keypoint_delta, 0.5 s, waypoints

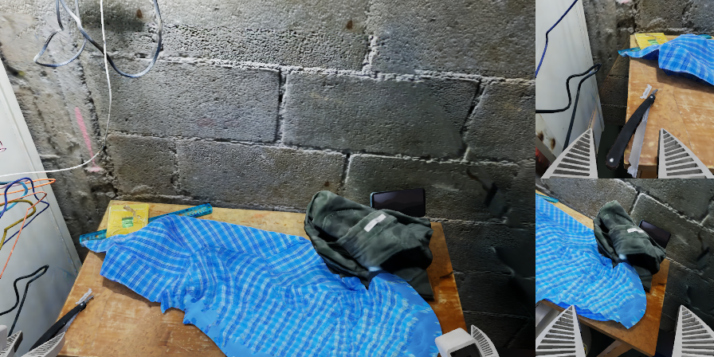R 277 689 361, 4 64 77, 91 -35 24, 119. L -435 877 474, 1 60 80, 100 0 -2, 76. Camera 917, 1 68 74, 100 -2 0

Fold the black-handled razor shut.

L499509503496501501505501501
